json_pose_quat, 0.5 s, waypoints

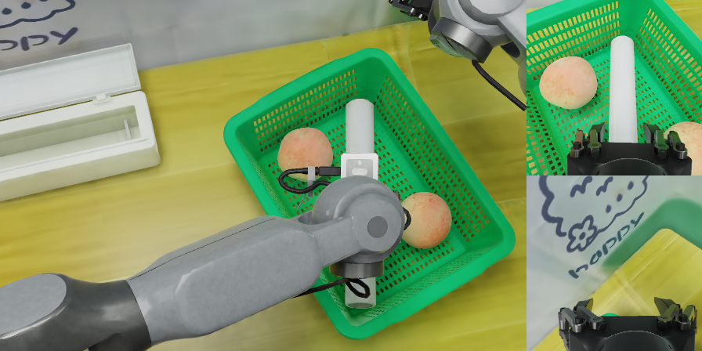R 633 -303 202, 46 -10 -88, -62 -75 -24, 89. L 464 -187 45, 41 -21 -89, -23 -97 11, 57. Camera 121 23 1091, 36 -7 -93, -20 -98 0
{"right": {"position": [0.633, -0.303, 0.202], "rotation": [0.038, -0.903, 0.354, -0.241], "gripper": 0.089}, "left": {"position": [0.464, -0.187, 0.045], "rotation": [0.083, 0.966, -0.102, 0.223], "gripper": 0.057}}

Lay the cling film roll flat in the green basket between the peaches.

{"right": {"rotation": [0.038, -0.903, 0.353, -0.241]}, "left": {"position": [0.464, -0.191, 0.151], "rotation": [0.084, 0.966, -0.105, 0.219], "gripper": 0.077}}
